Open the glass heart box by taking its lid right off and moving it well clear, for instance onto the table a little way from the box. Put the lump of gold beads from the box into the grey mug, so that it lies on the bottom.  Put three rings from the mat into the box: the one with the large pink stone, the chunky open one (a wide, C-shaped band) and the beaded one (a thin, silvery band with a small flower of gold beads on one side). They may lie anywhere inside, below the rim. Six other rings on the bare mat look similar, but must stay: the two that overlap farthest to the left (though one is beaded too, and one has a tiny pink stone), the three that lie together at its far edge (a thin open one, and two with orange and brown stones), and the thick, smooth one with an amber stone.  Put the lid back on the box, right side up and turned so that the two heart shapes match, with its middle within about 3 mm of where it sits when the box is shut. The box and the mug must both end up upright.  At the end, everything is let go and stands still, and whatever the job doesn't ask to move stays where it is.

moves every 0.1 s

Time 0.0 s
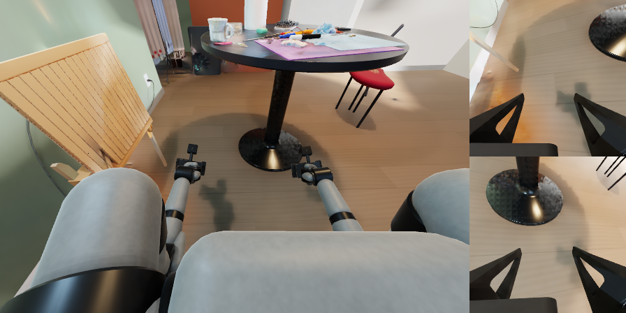C545 R587656386515566574598480499089e574602269 L444653388487564576598521499089e455602270

R499499495498497499500 L501498492 B500500501
R499495492497494498500 L500494484
R498493485494489496500 L502492469
R497494479492485495500 L501492457
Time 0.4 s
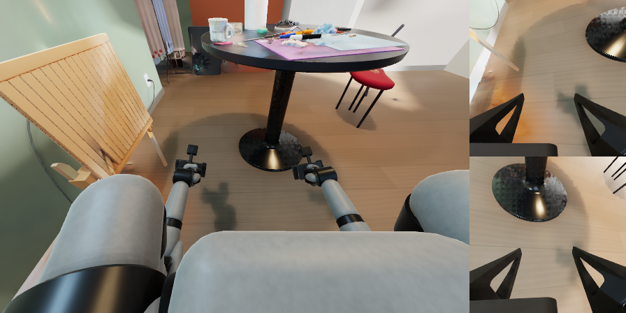C545 R586654381509570571597477511089e580601265 L446649381488563576598520498089e454605262

R498494475491484494500 L501491450
R499494474491484493500 L501491448e503509450
R497494474490483493500 L502490451e506507452
R497493474490483494500 L503492454
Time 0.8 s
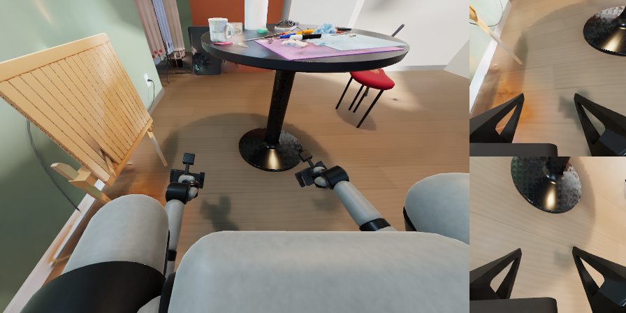C545 R584652371499579562589472537089e593595260 L447643363487563576598520500089e455608244

R499492474491484494500 L503494465
R499492474491484493500 L502497475
R497494473490483493500 L500499487
R498493474490483494500 L499500495
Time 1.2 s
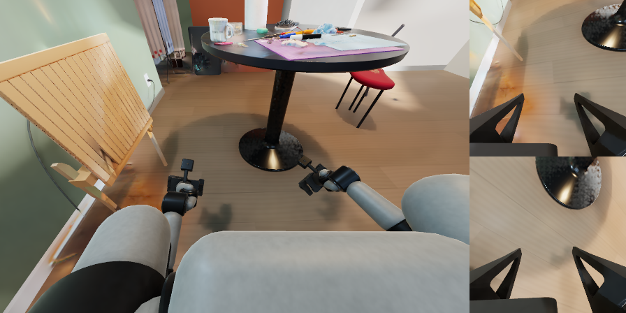C545 R582651359492587549575472560089e605585257 L448642354487564576598521499089e455607236

R500491475491483493500 L498500498
R500489477491483493500
R499490476491483493500
R500490478492484493500
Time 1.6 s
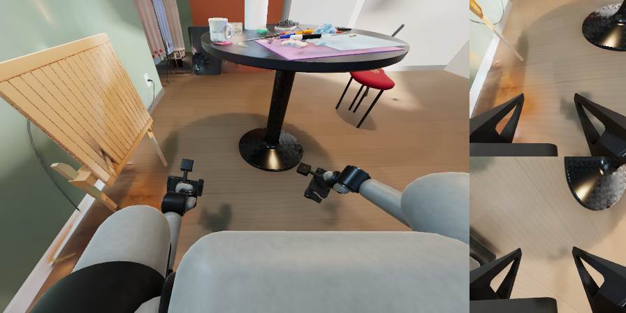C545 R581648348490594534557478579089e614572257 L448642354486564576598521499089e455607235

R499489478492483493500
R499489478492483493500
R500488478492483493500 Le505502500
R500489478492483493500 Le505502500
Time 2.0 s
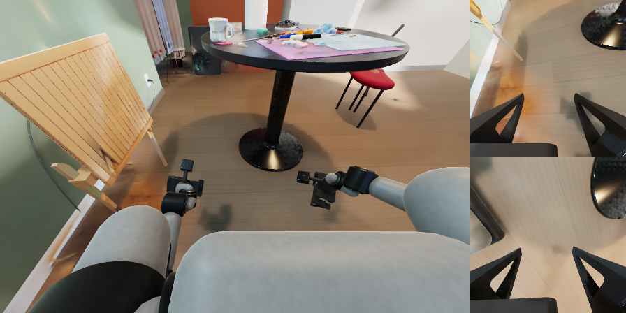C545 R580646337491598519535486593089e619560259 L448642354487564576598521498089e455607235

R498489478492483494500
R498489479492483494500e504470506
R499489479492483494500e503472506
R500488482493484494500
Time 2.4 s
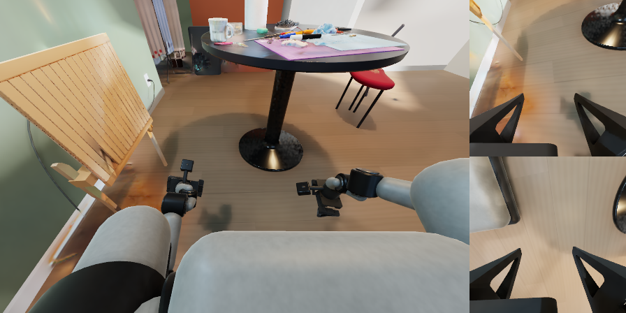C545 R579643326496600503511497599089e621550260 L448642354487564576598521499089e456608235

R500489490496488495500
R498493490497491497500
R499496495499495498500
R500497499
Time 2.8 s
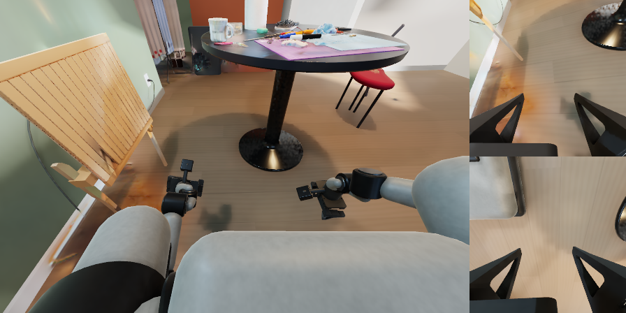C545 R579642322500600499501501600089e621546260 L448642354487564576598522499089e456608235

R500497502e499495504
R499498502e499495504
R500497506
R498496507
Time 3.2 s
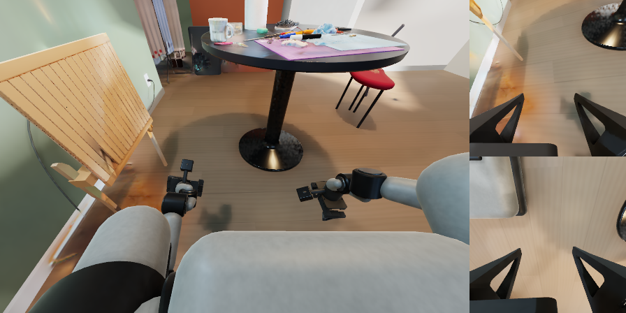C545 R579641322500600498500502600089e621545261 L448642354487564576598522499089e456608235

R499498503
R499499502
hold
hold
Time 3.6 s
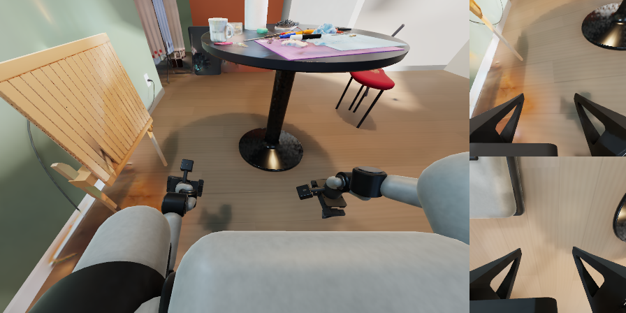C545 R579641323500600500500500600089e621545261 L448642354487564576598521499089e456608235

R499501498
R500494499e500493500 L500493501e500493501
R500487500e500487500 L500486500e500486500
R500480500e500481500 L500481500e500481500
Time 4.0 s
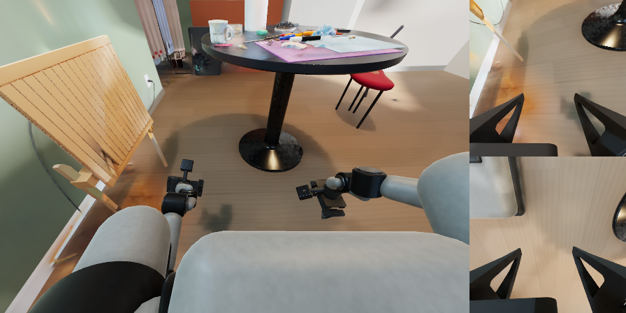C545 R579640323500600499500501600089e621544261 L448641354487564576598521499089e456607235

R500479499e500478500 L500478501e500479500
R501478499e500478500 L500478500e500478500
R501478500e500478500 L500477501e500478500
R502478500e500477500 L500477501e500478500
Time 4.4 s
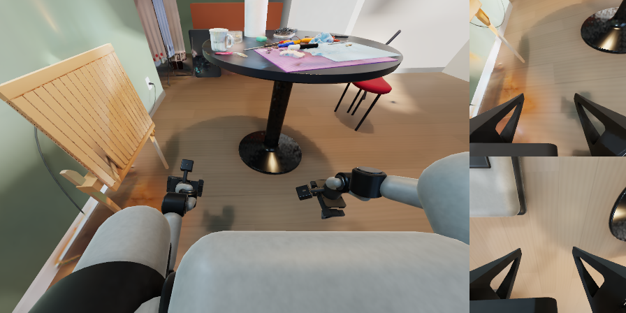C546 R580641321500600499500501600089e622545259 L449642352487564576598521499089e457608233

R502477500e500477500 L500477501e500478500
R501477500e500478500 L500477501e499477500
R501478500e500478500 L500477501e499477500
R501477501e500477501 L500478500e499478500
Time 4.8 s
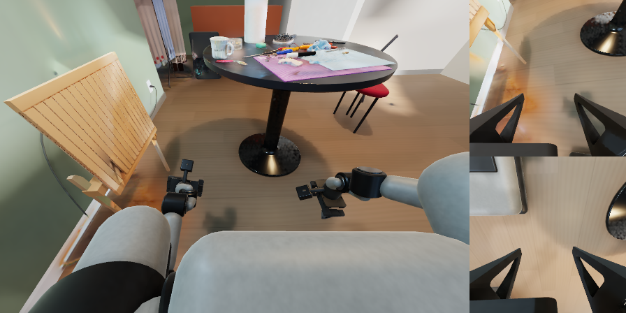C546 R579639318500600500500500600089e621543256 L448640349487564576598521499089e456606230

R502478500e500477500 L500478500e500478500
R501478500e500478500 L500478501e500478500
R501478500e500478500 L500478501e499478500
R501478500e500478500 L500478501e499478500
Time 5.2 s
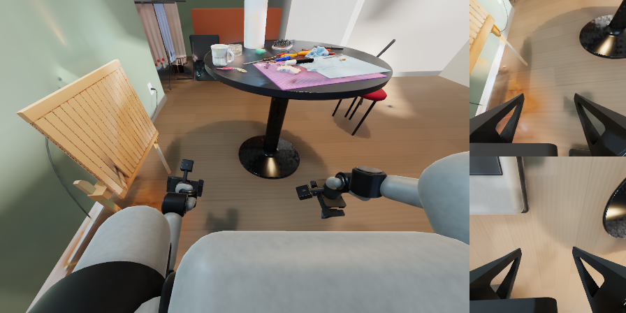C546 R578640318500600500499500600089e620544257 L447641349486564575598521499089e456607230

R501478500e500478500 L500478500e500478500
R501478500e500477500 L500478500e500477500
R501477500e500477500 L500477501e499477500
R501478500e500478500 L500477501e499478500
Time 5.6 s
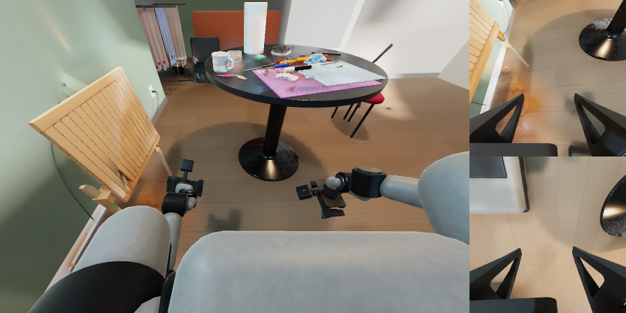C546 R578641323500600500500500600089e620546261 L447642354487564576598521499089e455608235

R501478499e500478500 L500478500e499478500
R501478499e500478500 L500478500e500478500
R502478500e500478500 L500478501e500478500
R502478500e500477500 L500477501e499477500
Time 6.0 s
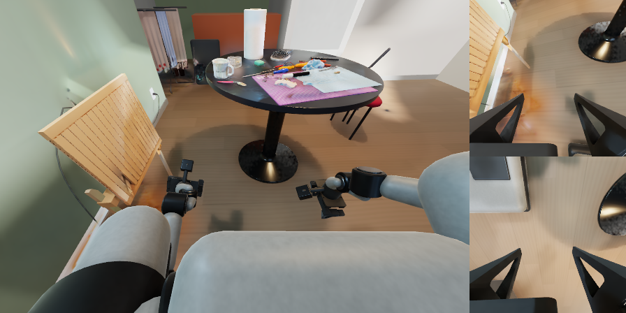C546 R580641320500600500500500600089e622546258 L449643350487564575598521499089e458609232

R502478500e500477500 L500477501e499477500
R501477500e500477500 L500478500e499478500
R501477501e500478500 L500478500e500478500
R501478501e500478500 L500478501e500478500
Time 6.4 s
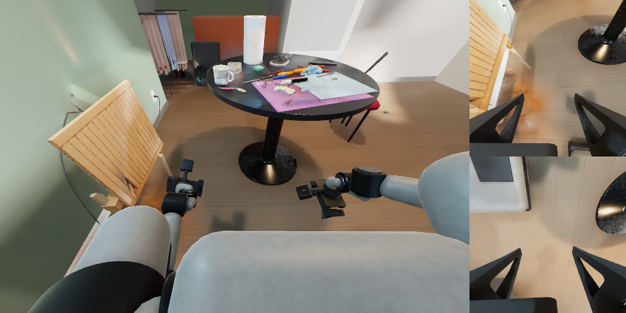C546 R584642323500600500500500600089e626547261 L453643354487564576598521499089e462609235

R502478499e500478500 L500478501e499478500
R501477500e500478500 L500478500e499478500
R502478500e500478500 L500478500e500478500
R502478500e500477500 L500477501e500477500
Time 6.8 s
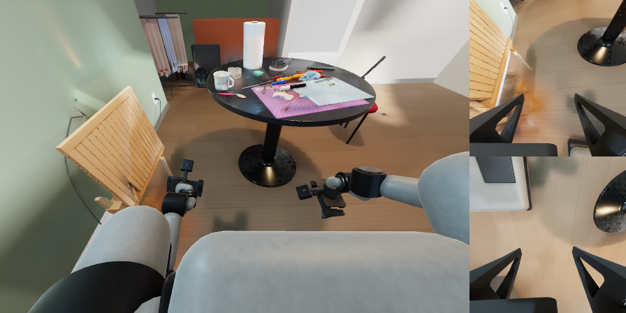C545 R579639321500600500500500600089e621544259 L448641352487564576598521499089e457607233

R502477500e500477500 L500477501e499477500
R501477500e500477500 L500478501e499478500
R501478500e500478500 L500478500e499478500
R501478500e500478500 L500478500e500478500
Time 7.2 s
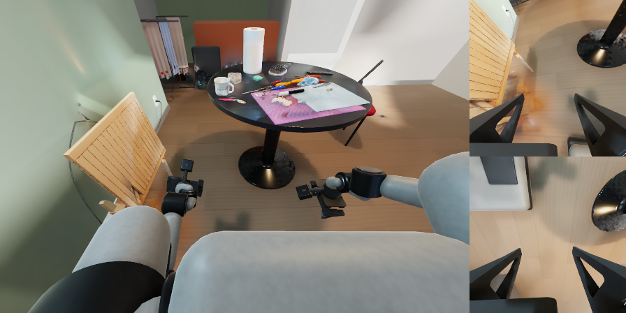C546 R577641317500600500500500600089e619546255 L446642349487564576598521498089e454608230

R501478500e500477500 L500478501e500478500
R502478500e500477500 L500477501e499478500
R501478499e500478500 L500478500e499478500
R501478500e500478500 L500478500e499477500
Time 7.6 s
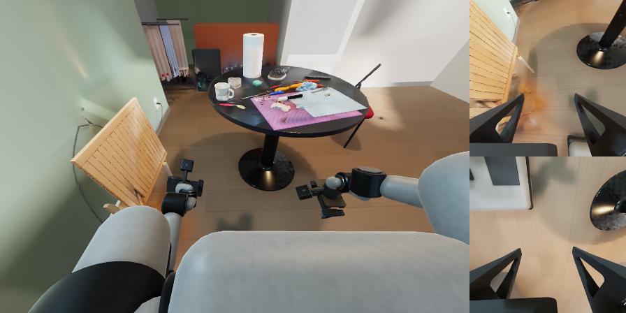C546 R578641321500600500499500600089e621545259 L447642351486564575598521499089e456608232

R502478499e500478500 L500477501e500477500
R501478499e500477500 L500477501e500478500
R502478500e500478500 L500478500e499478500
R502478500e500478500 L500478500e499478500
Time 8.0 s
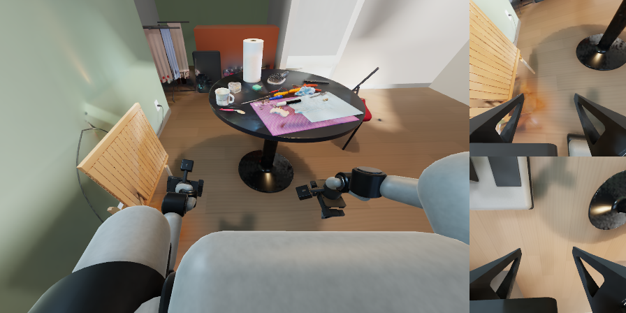C546 R580641321500600500500500600089e622546259 L449642352487564575598521499089e457608233

R501478500e500478500 L500477501e500478500
R502477501e500477500 L500477501e500478500
R502478500e500477500 L500477501e499477500
R502478499e500477500 L500478500e499477500
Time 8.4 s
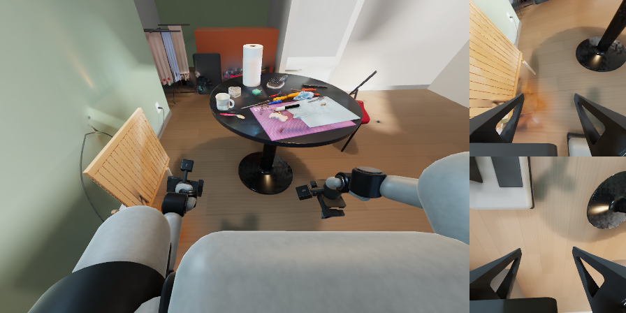C545 R581640322500600500499500600089e624544261 L450641352486564575598521500089e459607233

R501477500e500477500 L500478500e499478500
R501478500e500478500 L500478501e500478500
R502478500e500478500 L500477501e500478500
R502478500e500477500 L500477500e499477500
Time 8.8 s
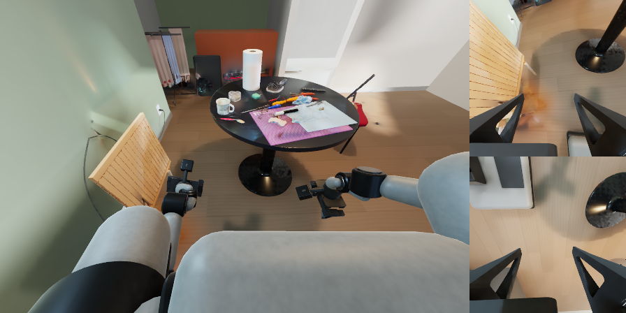C546 R579643320500600500500500600089e621548257 L449644351487564576598521498089e457610232

R501478500e500478500 L500478500e499478500
R501477501e500478500 L500478501e500478500
R502478500e500478500 L500477501e500478500
R502478499e500477500 L500478500e499477500
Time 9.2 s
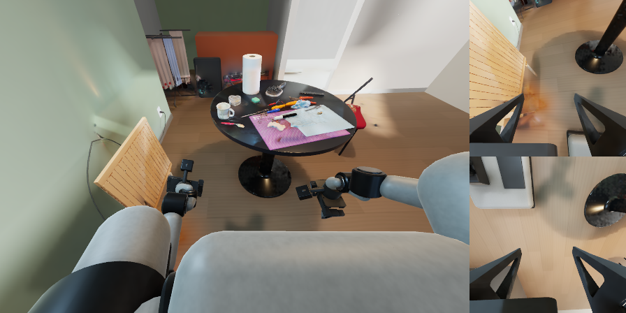C546 R579641321500600500500500600089e621546259 L448643352487564576598521499089e456609233

R501477500e500477500 L500478500e499478500
R501477500e500477500 L500478501e499478500
R502484500e500484500 L500483501e500484500
R502491500e500491500 L500490501e500490500
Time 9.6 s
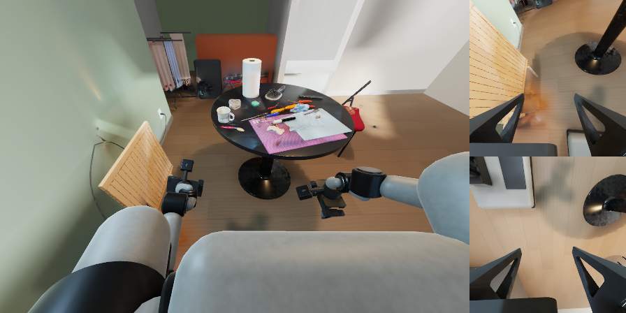C545 R578641321500600500500500600089e620545259 L447642352487564576598521499089e456608233

R502496500e500496500 L500496500e500495500
R501498500e500497500 Le500497500
R501498499e500498500 Le500497500
R502498500e500498500 Le499497500
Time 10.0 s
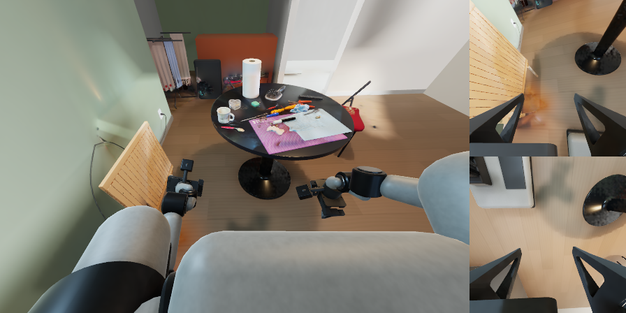C546 R576640319500600500501500600089e618544257 L445641351487564576598521498089e453607232

hold
R501498500
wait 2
R501492500e500492500 L500492500e500492500
R500485500e500485500 L500485500e500485500
R500480500e500480500 L501480500e500480500
R500478500e500478500 L500478500e500478500
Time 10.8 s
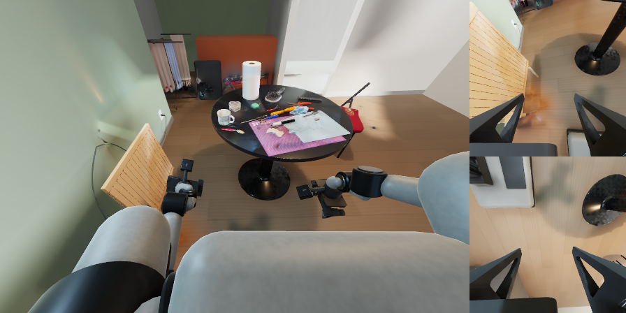C546 R580642320500600500500500600089e622546258 L448643350486564576598522499089e457609232

R500478499e500478500 L501478500e500478500
R500478499e500478500 L501478500e500478500
R500478500e500478500 L501478500e500478500
R499478499e500479500 L501478500e500477500
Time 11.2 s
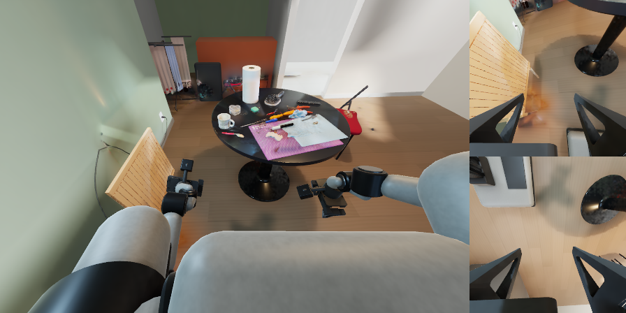C546 R578639318501600500501500600089e619543255 L447640349487564576598522498089e454607230

R498478499e500479500 L501478500e500477500
R498478499e500478501 L500478500e500478500
R498479498e500478501 L500478500e500478500
R499479498e500479500 L501478500e500478500
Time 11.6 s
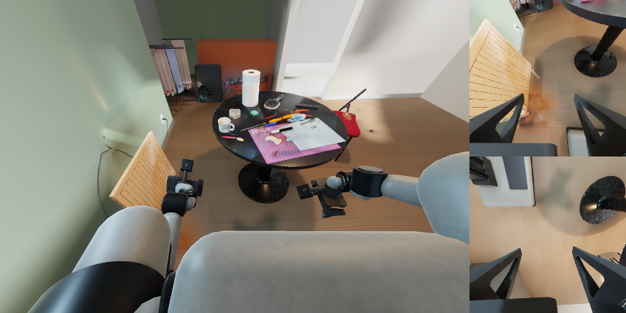C546 R580642321500600500500500600089e622547258 L448644350486564575598522499089e457610231

R499479498e500479500 L501478500e500478500
R499479499e500479500 L501478500e500478500
R499479499e500479501 L501478500e500478500
R499479499e500478500 L500478500e500478500
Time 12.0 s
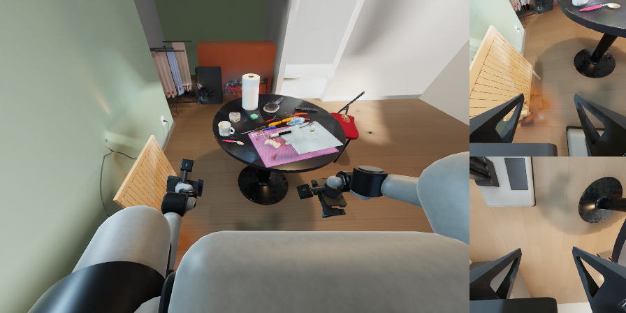C546 R581640320500600500501500600089e621545256 L449642351488564576598521498089e456608233

R499479498e500478500 L500478500e500478500
R498479498e500479500 L500478500e500478500
R498480498e500479500 L500478500e500478500
R499487498e500486500 L501485500e500485500
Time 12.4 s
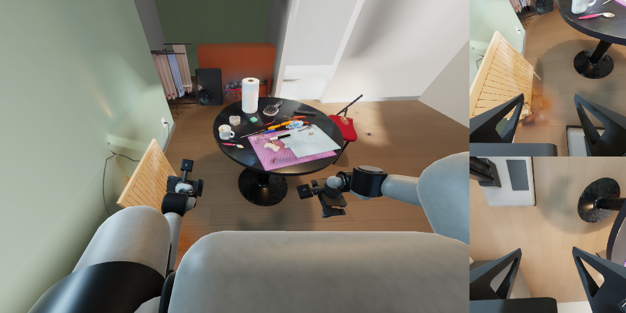C546 R582636318500600500500500600089e624541256 L451638348487564576598521499089e459605230

R499493498e500493500 L501492500e500492500
R499498498e500498500 L500498500e500497500
Re500499500 Le500498500
Re500500501 Le500499500
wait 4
B504502499
B509505498
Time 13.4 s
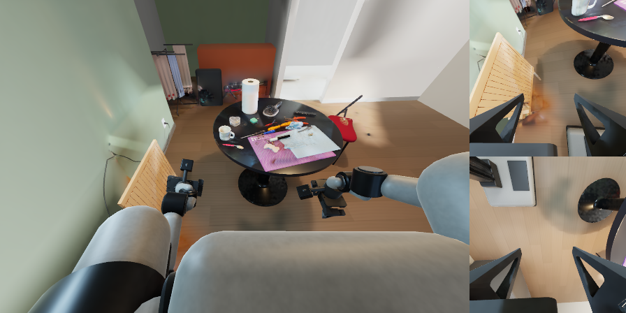C546 R578645319500600500499500600089e620550257 L446646349486564576598521500089e455613230

B513507497
B516509497
B517510497
B517510497
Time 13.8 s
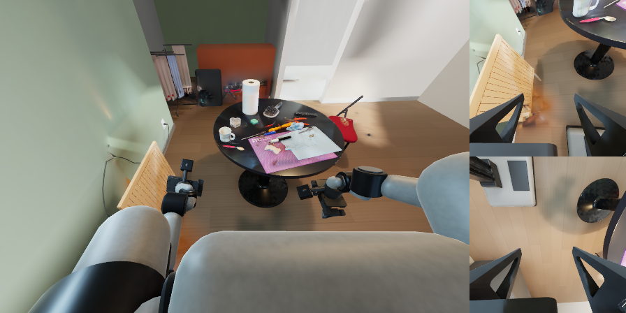C545 R579637321500600500500500600089e621542259 L448638353487564576598521499089e456605234

B517510497
B517510497
B517510497
B517510496
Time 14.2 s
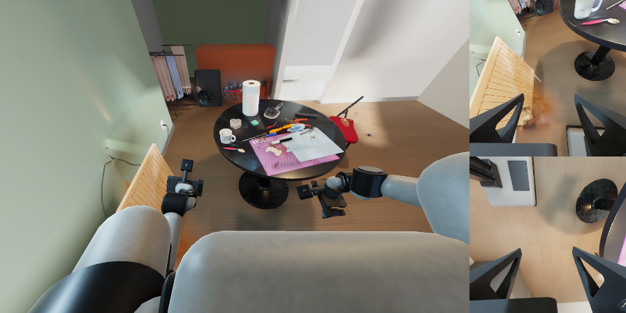C546 R579643319500600500500500600089e621547257 L448644349486564575598521500089e457610230

B517510496
B517510496
B517510497
B517509497
